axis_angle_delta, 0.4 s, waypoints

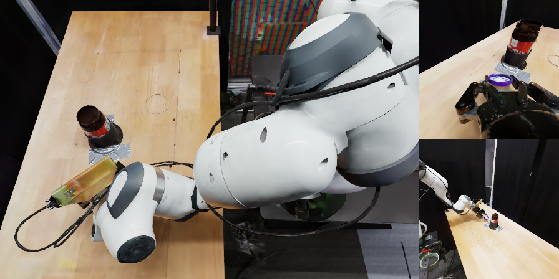R 649 239 35, 59 -60 -55, -72 -69 -2, 66. Camera 315 471 743, 4 -45 -89, -100 -7 -1

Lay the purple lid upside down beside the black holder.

position: 1.2 0.7 -1.3; rotation: -0.80 -0.55 0.25 4.7; gripper: 2.6
